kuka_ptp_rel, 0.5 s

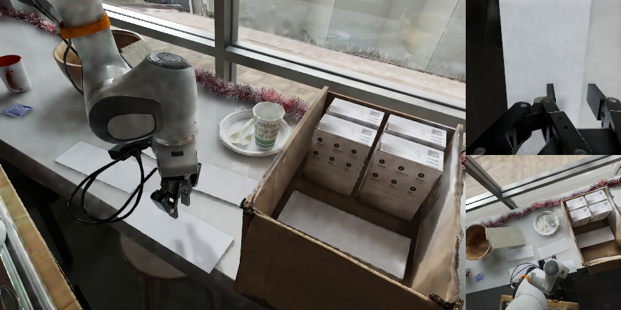R joints -13 20 -8 -152 0 171 55, 359 -149 39, -7 -2 -100, 96 27 -7, 40. Camera 134 -542 603, 52 53 -68, 73 -69 2

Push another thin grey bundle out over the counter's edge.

PTP_REL {A1 -0.14, A2 -0.03, A3 0.12, A4 0.04, A5 -0.26, A6 -0.03, A7 0.23}
